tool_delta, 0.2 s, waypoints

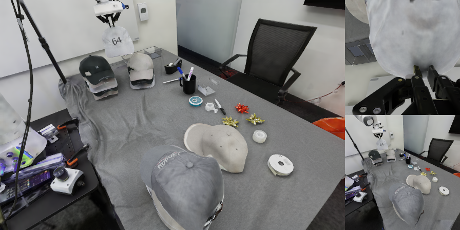R -371 257 1093, -12 88 45, -95 2 -31, 16. Camera 617, -4 67 74, 100 6 0

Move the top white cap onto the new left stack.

R499414526502500512484
